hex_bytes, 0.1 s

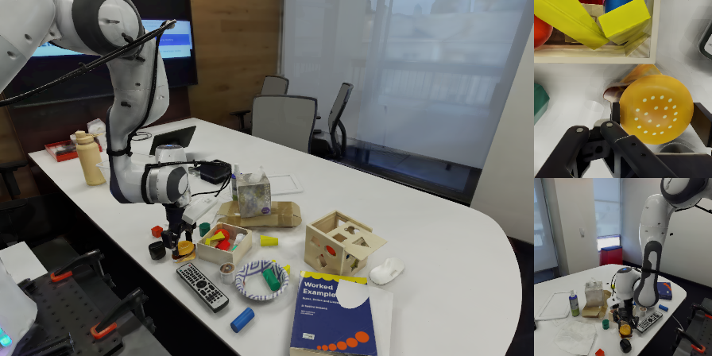R -278 621 779, -1 100 -1, -40 -1 -92, 66. Camera 659, 0 43 90, 100 1 0

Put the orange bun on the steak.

7FD805802800800800B60
